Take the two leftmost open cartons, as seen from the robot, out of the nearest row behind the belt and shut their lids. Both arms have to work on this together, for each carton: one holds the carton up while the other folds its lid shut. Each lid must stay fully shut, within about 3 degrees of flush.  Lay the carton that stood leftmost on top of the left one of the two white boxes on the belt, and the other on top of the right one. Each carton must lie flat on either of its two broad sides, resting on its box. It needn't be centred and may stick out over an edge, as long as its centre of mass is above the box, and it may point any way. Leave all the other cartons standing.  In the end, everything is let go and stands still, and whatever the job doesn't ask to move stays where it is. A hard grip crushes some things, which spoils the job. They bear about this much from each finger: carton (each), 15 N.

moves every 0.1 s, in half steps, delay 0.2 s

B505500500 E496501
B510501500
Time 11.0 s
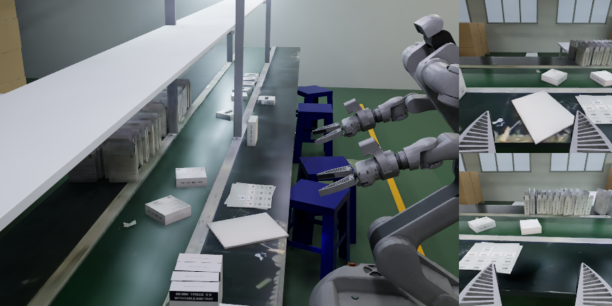C520 R587662752408539507507500600119e744607720 L572660626407536510511501599119e733606608 E500533

B515501500
B519502500
B520502500
B521503500
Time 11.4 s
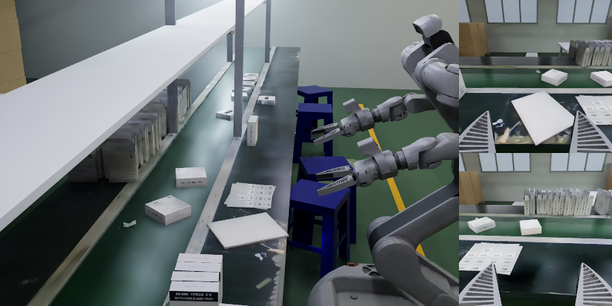C520 R585662752408539507507500600119e743607720 L570660627407536510511501599119e732606608 E500533

B521503500
B522503500
B522504500
B522504500
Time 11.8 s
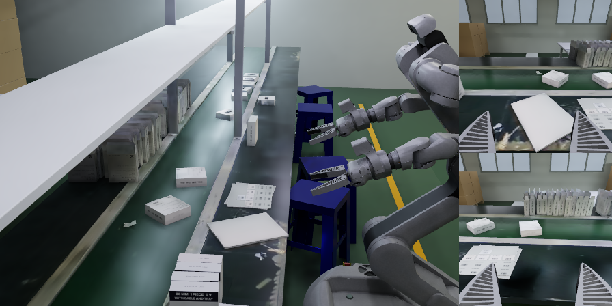C520 R581662753408539507507500600119e738607720 L565660627407536510511501599119e727606608 E500533

B522504500
B522503500
B522503500
B522503500
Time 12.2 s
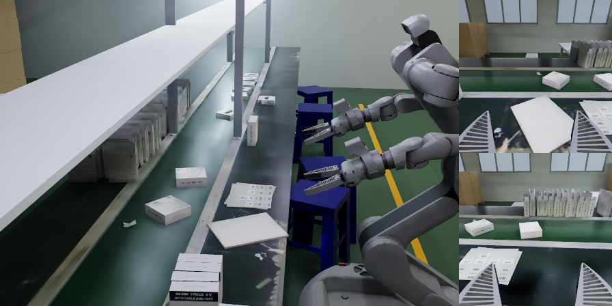C520 R576662753408539507507500600119e733607720 L560660627407536510511501599119e722606608 E500533

B522503500
B522504500
B522504500
B522504500
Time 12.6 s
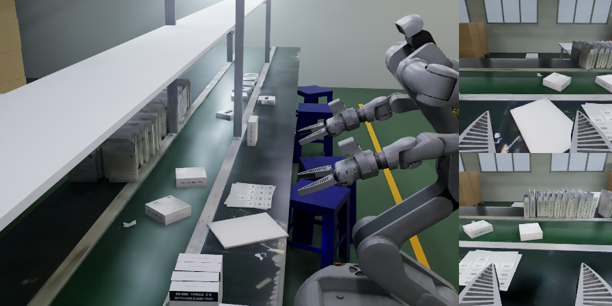C520 R571662753408539507507500600119e728607720 L555660627407536510511501599119e717606608 E500533

B522504500
B522503500
B521503500
B521503500
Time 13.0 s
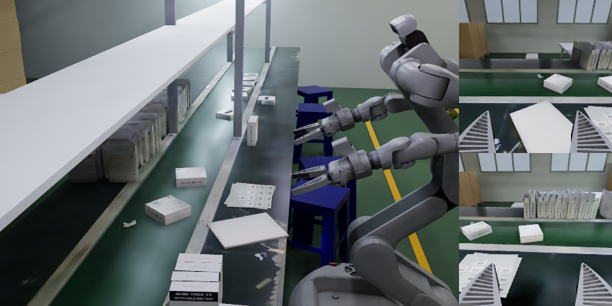C520 R566662753408539507507500600119e723607720 L550660627407536510511501599119e712606608 E500533

B521503500
B522504500
B522504500
B522504500
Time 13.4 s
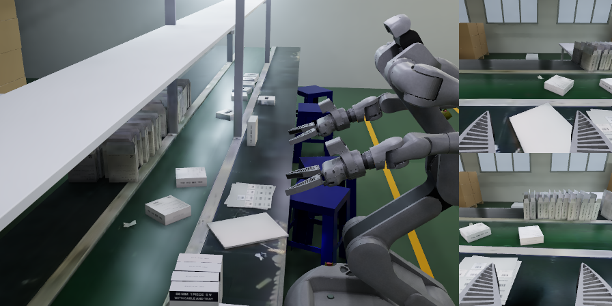C520 R561662753408539507507500600119e718607720 L546660627407536510511501599119e708606608 E500533

B522504500
B522503500
B522503500
B522503500
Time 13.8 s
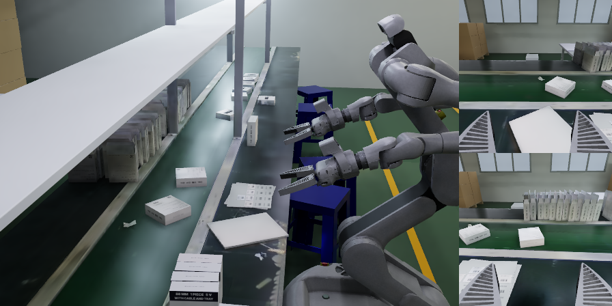C520 R556662753408539507507500600119e713607720 L541660627407536510511501599119e703606608 E500533

B522503500
B522504500
B522504500
B522504500
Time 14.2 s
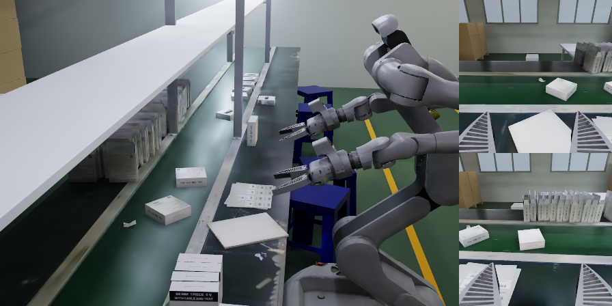C520 R551662753408539507507500600119e708607720 L536660627407536510511501599119e698606608 E500533

B522504500
B522503500
B521503500
B521503500
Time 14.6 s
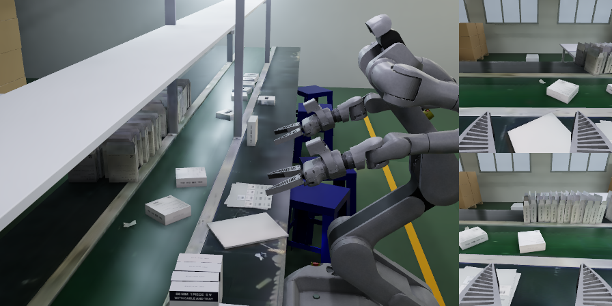C520 R546662753408539507507500600119e703607720 L531660627407536510511501599119e693606608 E500533

B521503500
B522504500
B522504500
B522504500
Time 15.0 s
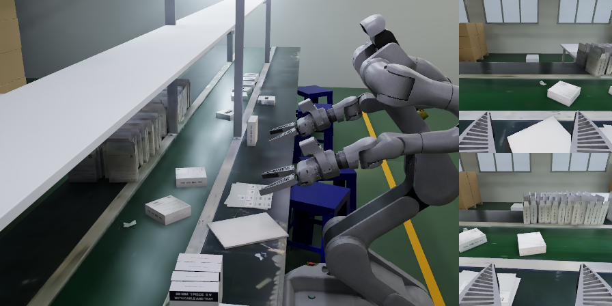C520 R541662753408539507507500600119e698607720 L526660627407536510511501599119e688606608 E500533

B522504500
B522503500
B522503500
B522503500
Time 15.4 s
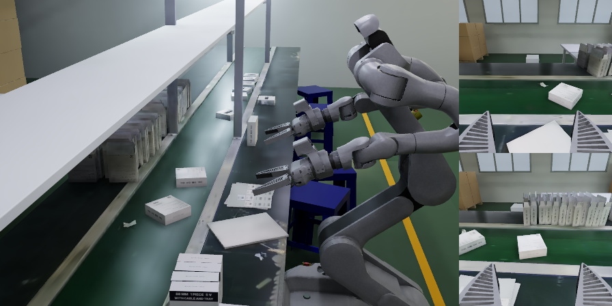C520 R536662753408539507507500600119e693607720 L521660627407536510511501599119e683606608 E500533

B522503500
B522504500
B522504500
B522504500
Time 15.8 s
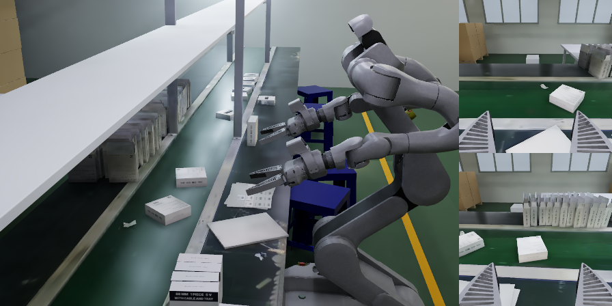C520 R531662753408539507507500600119e688607720 L516660627407536510511501599119e678606608 E500533

B522504500
B521503500
B521503500
B521503500
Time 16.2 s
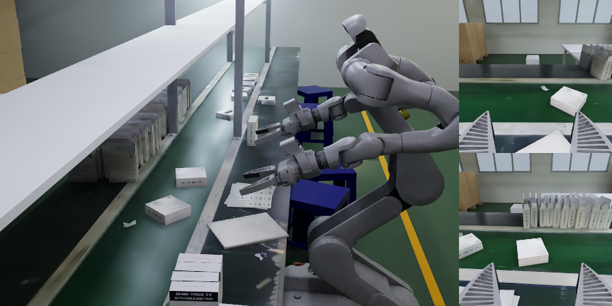C520 R526662753408539507507500600119e683607720 L511660627407536510511501599119e673606608 E500533

B522503500
B522504500
B522504500
B522504500
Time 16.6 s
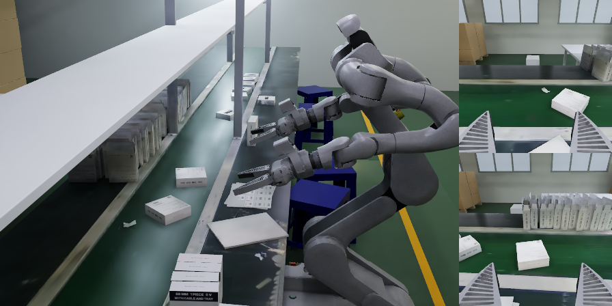C520 R522662753408539507507500600119e679607720 L507660627407536510511501599119e669606608 E500533

B522504500
B522503500
B522503500
B522503500
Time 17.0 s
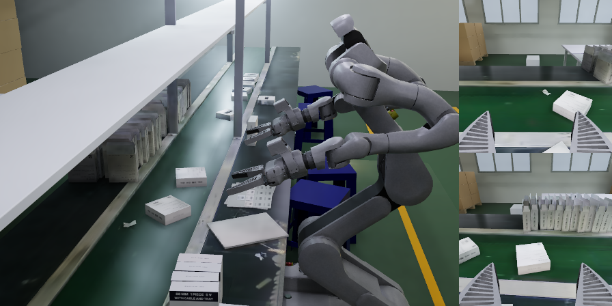C520 R516662753408539507507500600119e673607720 L501660627407536510511501599119e663606608 E500533

B522503500
B522504500
B522504500
B522504500
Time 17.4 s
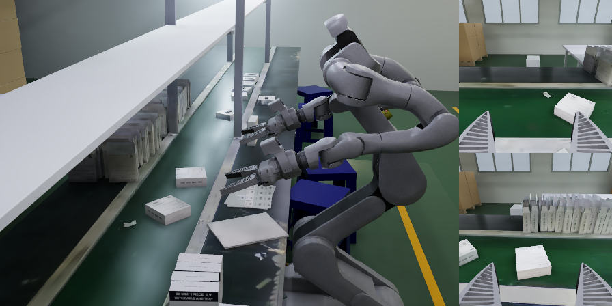C520 R511662753408539507507500600119e668607720 L496660627407536510511501599119e658606608 E500533

B522504500
B521503500
B521503500
B521503500
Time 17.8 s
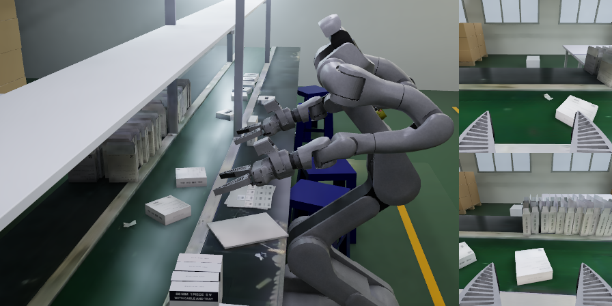C520 R506662753408539507507500600119e663607720 L491660627407536510511501599119e653606608 E500533

B517503500
B512503500
B507502500
hold
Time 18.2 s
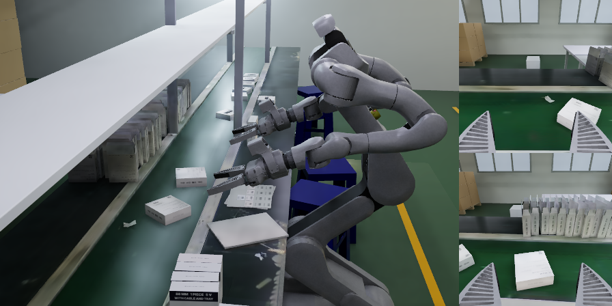C520 R502662753408539507507500600119e659607720 L486660627407536510511501599119e649606608 E500533

hold
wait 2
R482504500 L496500502500502500500
R466510497 L492500505500504500500
R427518495500498502488 L483498512502510502482
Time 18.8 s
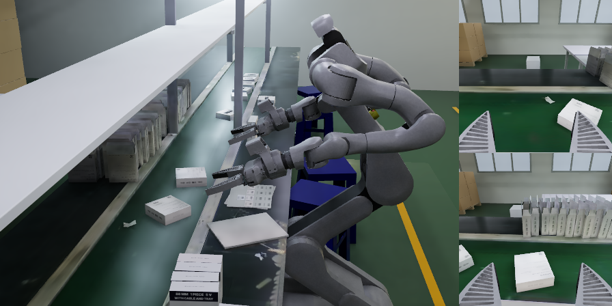C520 R500662753408539507507500600119e657609720 L486660627407536510511501599119e647607608 E500533

R397526494500496504488 L474496517502516502482
R375524495500496504485 L464494522502522504471
R367522495502498504490 L457490529502526504478
R365520496503498506484 L451490531503528506466
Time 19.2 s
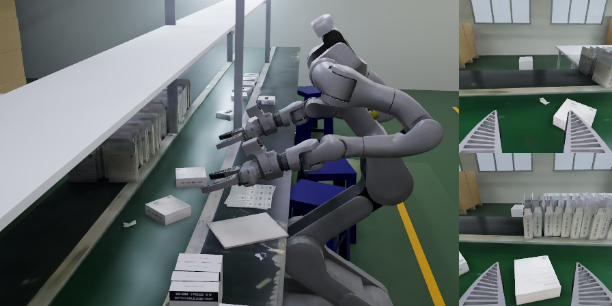C520 R486668751408539505506501600103e646627723 L482659629408535519520500598093e644611604 E500533

R367522497501496506490 L449488533503530506477
R367524497500496504485 L451490531501530506469
R367522493500496504490 L453488529501528506480
R367520495502498504485 L458490524500524504477
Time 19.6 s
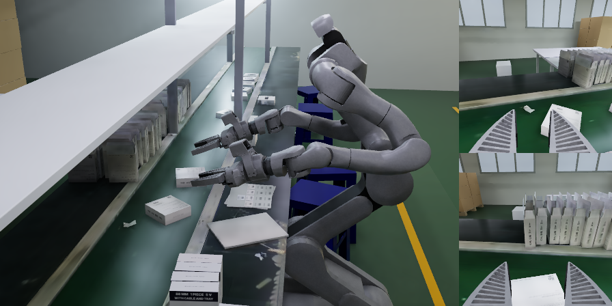C520 R461675751407537504504500600080e622647728 L474658635413533538540499592043e633621595 E500533

R369520497502498504490 L462490520500520504486
R385514498500498504486 L469490515500516504481
R401508498501498506491 L475492513500512502489
R431504497 L483494510502508502500
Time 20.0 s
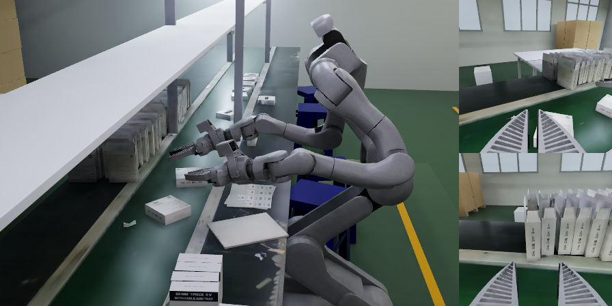C520 R436682749407536502502500600058e599655730 L467657639420530551554500584006e621628586 E500533

R456500498 L488496505
R478496498 L494496503
R492494499 L496494502e493496491
R496496500 L496496502e493496491
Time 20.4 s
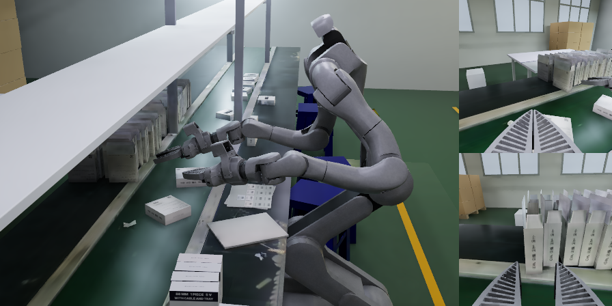C520 R424684749406535501502500600051e588657731 L464657641422530555558500582000e616630584 E500533

R498496500
R498496500
R498496500
R498496500
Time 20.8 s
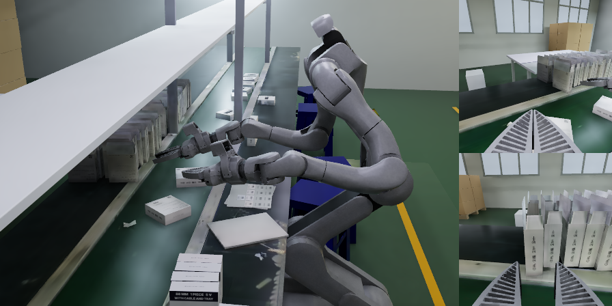C520 R424684749406534501502500600051e587657731 L464656641422529555558500581000e615629583 E500533

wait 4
R490508499500498502500
R480518498500496504500
R457536496501494510500
R441548494499494514500
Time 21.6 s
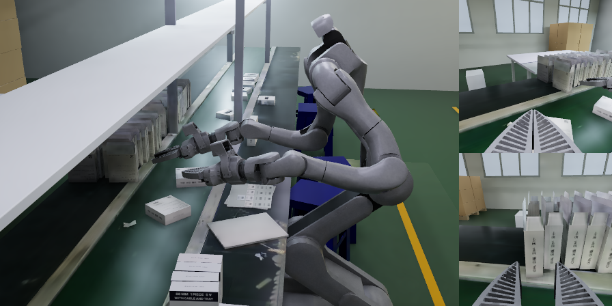C520 R422684749406533501501500600051e586657731 L463656641422529555558500582000e615629583 E500533

R437544494499494512500
R439532496499496508500
R443514498
R449502497
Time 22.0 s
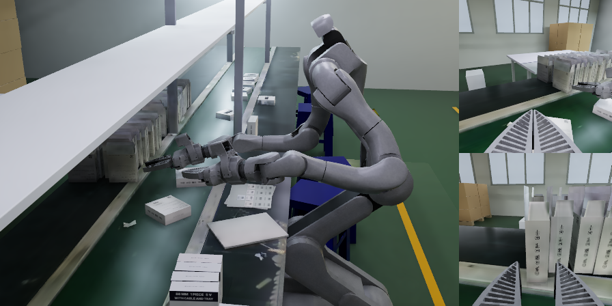C520 R412694748404526497497499600051e577656733 L463656641422529555558500582000e615629583 E500533

R457496492
R463496488
R473496491
R481498496
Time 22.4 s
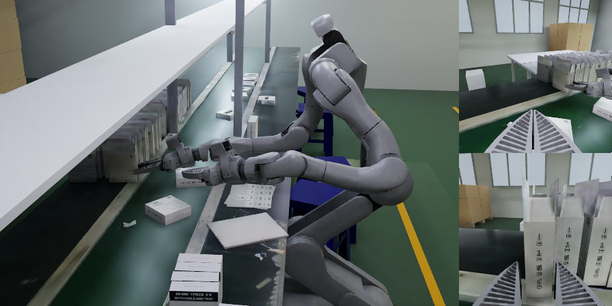C520 R402695746403525496496500600051e568655733 L463656641422529555558500582000e615629583 E500533

R492500499500500502495
R498498500500500502495
R500500502500500500495
R500500502500500500495
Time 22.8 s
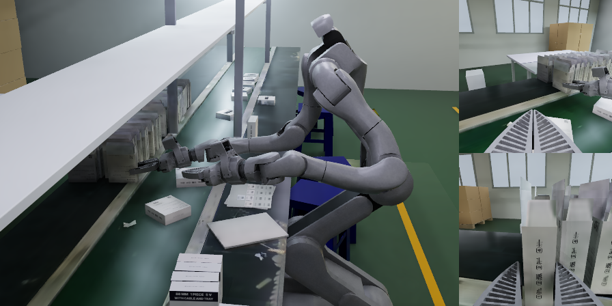C520 R399694745403524496496500600048e564654732 L463656641422529555558500582000e615629583 E500533

R500502502500500498495
R500502502500500498495
R500504502500500500495
R500504502500500500495
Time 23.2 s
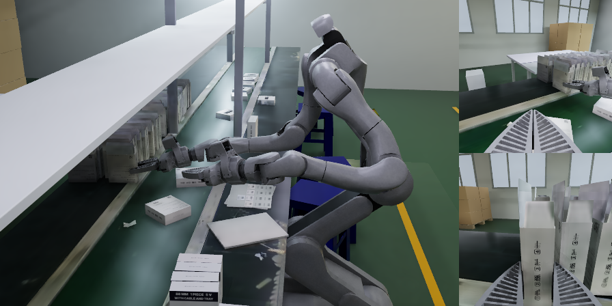C520 R399694745403524496496500600043e564654732 L463656641422529555558500582000e615629583 E500533

R500502502500500500508
hold
R504490500 L497500510500502500508
R508478497 L494500521
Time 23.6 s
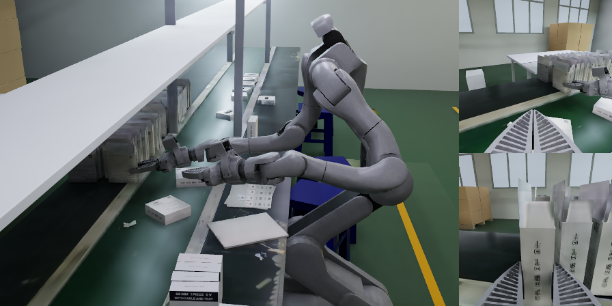C520 R399694745403524496496500600043e565654732 L463656641422529555558500582000e615630582 E500533

R541468492 L482498544
R571464485 L477496567500500502500
R591472465510490501500 L470494577
R597476442521478504500 L468494580499500506500
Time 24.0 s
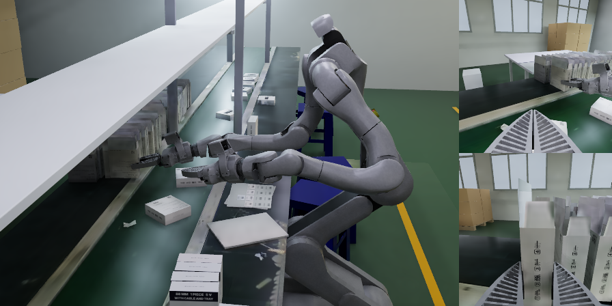C520 R404687744403523496496500600043e571655732 L462657648423529556559499581000e612632583 E500533

R599480428529468507500 L466490582499500506500
R598480418535462509500 L464490582500498504500
R598476414535460511500 L464490578501498506500
R596474414535460512500 L463490576
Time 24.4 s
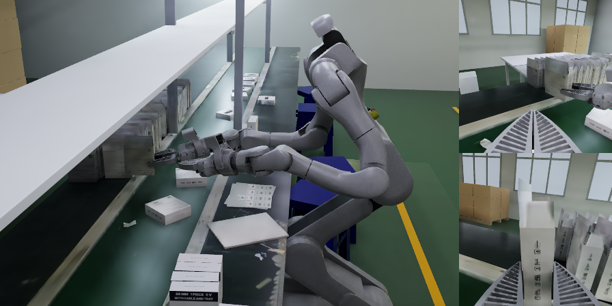C520 R422680731404521482479484596043e589657738 L457658667422527557559499581000e602639586 E500533

R585480425531464511500 L468492562
R572482434527470507500 L473492547500500504500
R550488455519480504500 L479494530
R531492471510486503500 L483494516
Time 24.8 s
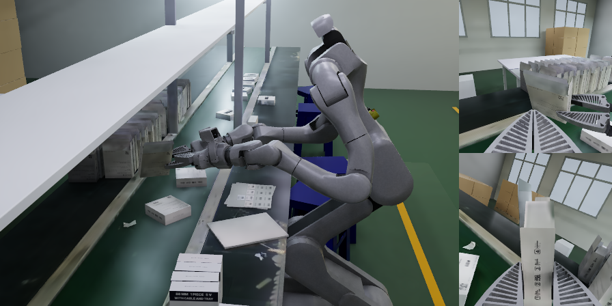C520 R438676717409520464459462583043e601655748 L453657681422526557559499581000e593646590 E500533

R517498484504492502500 L488494505
R507500493 L492498499
L494498497
L496498496
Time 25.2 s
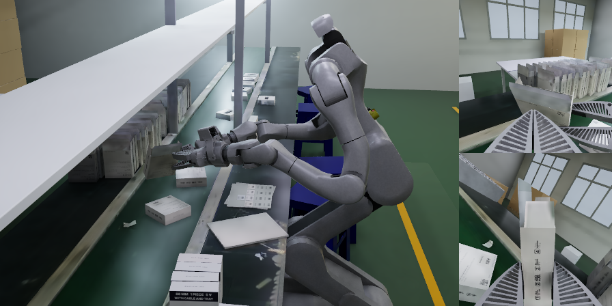C520 R444674710413521456452454574043e605653754 L450657686422524557559499581000e589648592 E500533

L496498496
L498498498
hold
hold
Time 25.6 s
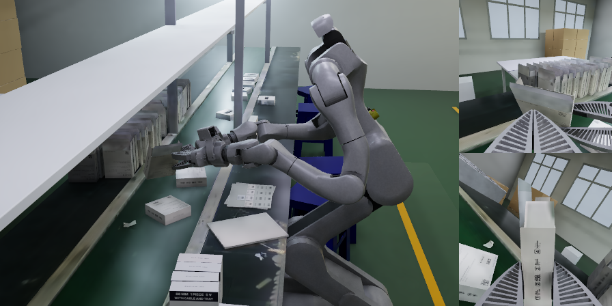C520 R445674710413521456451454574043e605653754 L450657686422524557559500581000e588648593 E500533

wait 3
L495496507
L489492515
L479482528
L470476539
L464476544
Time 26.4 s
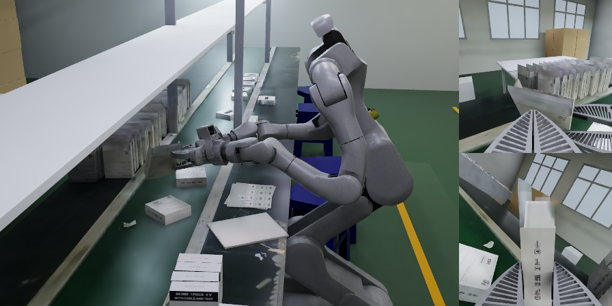C520 R445674710413521456451454574043e605653754 L449656688422525557559500581000e585649594 E500533

L464478544
L471492535
L477504528
L484518520
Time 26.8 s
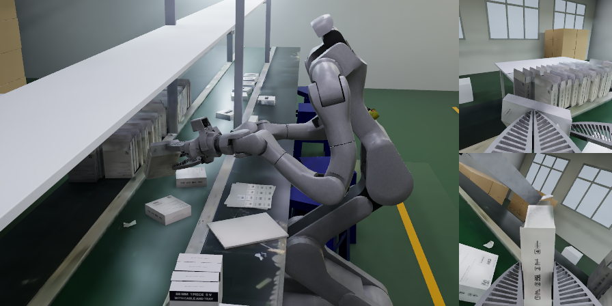C520 R445674710413521456451454574043e605653754 L443652697422525557559500581000e576652600 E500533

L487520513
L491518507
L495514507
L498510504
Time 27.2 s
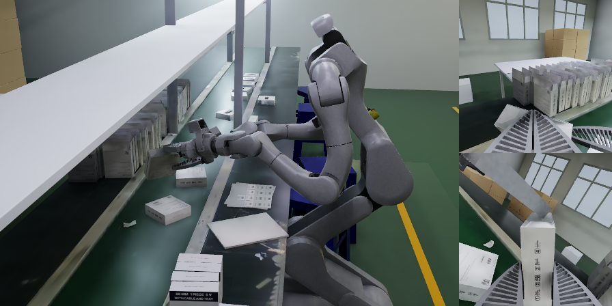C520 R445674710413521456451454574043e605653754 L440655701421524557559500581000e572653602 E500533

L502506504
L513490487
L523476472
L527474467
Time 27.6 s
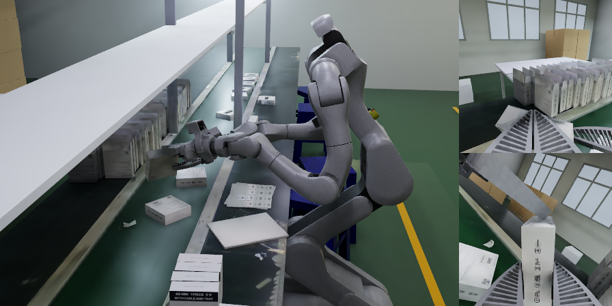C520 R445674710413521456451454574043e605653754 L439655700421524556558501581000e573653602 E500533

L527480471
L519492486
L512502499
L506506503
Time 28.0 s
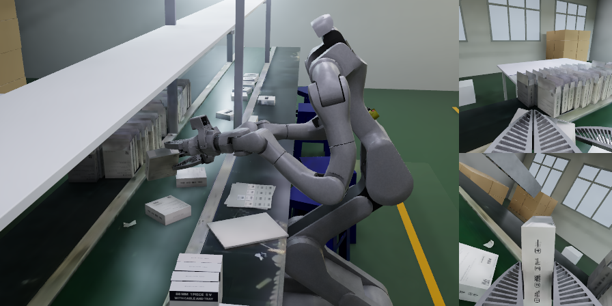C520 R445674710413521456451454574043e605653754 L443649693421524556558501581000e576652599 E500533

L506506503
L504506504
L504504504
L502502502
hold
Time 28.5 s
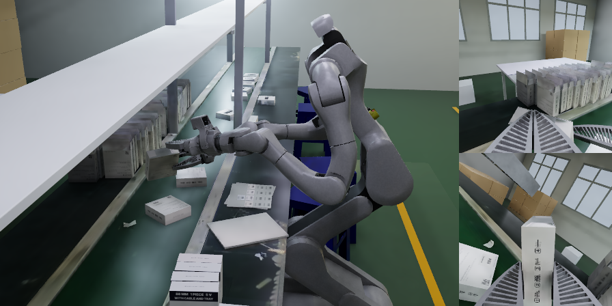C520 R445674710413521456451454574043e605653754 L444650694421524557558501581000e577652599 E500533

hold
R502504496504498504500 L507500493
R503506492511496509500 L515498484
R508516481522490518500 L533492467
R513522473531484525500 L546486453
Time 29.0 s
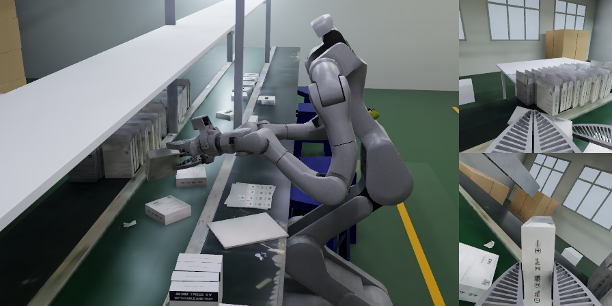C520 R445674709413520456452451573043e605653754 L445650692421524557559500581000e579651598 E500533

R515524470535482529500 L555484450
R515524468537482528500 L557486448
R515526468539480528500 L552488455
R515524468539480530500 L545492463
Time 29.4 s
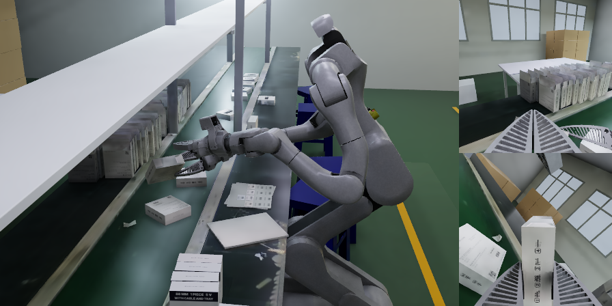C520 R448678703415515450456429554043e604652759 L453647682421524557558501581000e589647592 E500533

R515524468537480530500 L530494477
R515524468537480530500 L519496488
R513524471537480530500 L508496495
R513522471537482530500 L502496500
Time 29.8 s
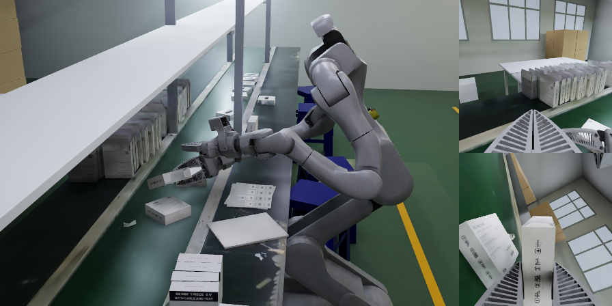C520 R452684696420512442468409526043e600651764 L460645675421525557559500581000e600642589 E500533

R512522475537482530500 L500494500
R510524477535482531500 L500494500
R503532486520490518500 L500496502
R499538494507498505500
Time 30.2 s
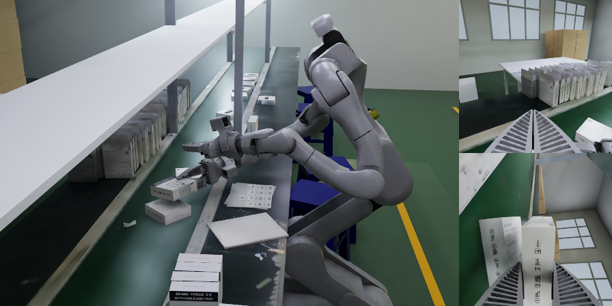C520 R455689690426512434487401496043e596651767 L461645675422525557559500581000e602642589 E500533

R498530498
R496520500
R494512503500500500525
R496508502500500500525
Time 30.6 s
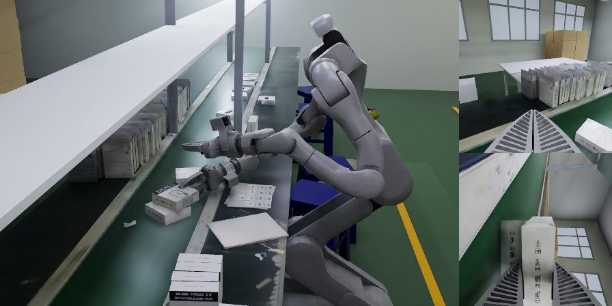C520 R456696688427512433492401490043e593652766 L461645675422524557559500581000e602642589 E500533

R498502498500500500514
hold
hold
hold
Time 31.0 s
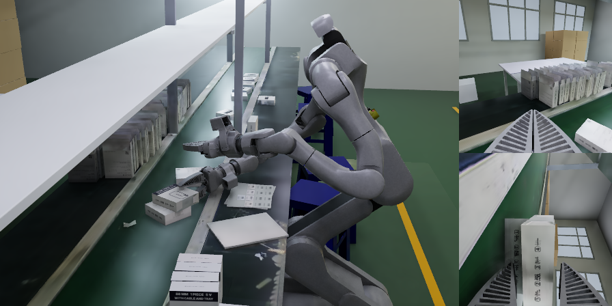C520 R456697688427513433492401490067e592652766 L461645675422524557559500581000e602642589 E500533

R509500507
R516498515
R529488531496502496500
R540476538493502493500
R535450529481504476500
